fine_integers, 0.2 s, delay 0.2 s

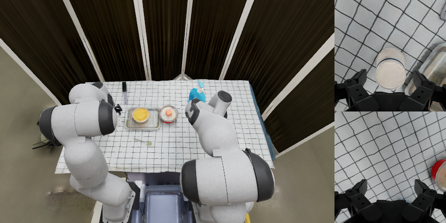R 375 -231 163, 7 14 -99, 43 89 16, 85. L 468 348 78, 0 0 -100, 50 -87 0, 82. Camera -112 -34 1114, 52 1 -85, 2 -100 0
37521,-23065,16331,6959,30133,2452,8490,46840,34812,7775,30326,8111,-48,8229

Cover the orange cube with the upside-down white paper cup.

37521,-23059,16333,6977,30138,2427,8500,47062,34827,7953,30302,8106,-36,3983
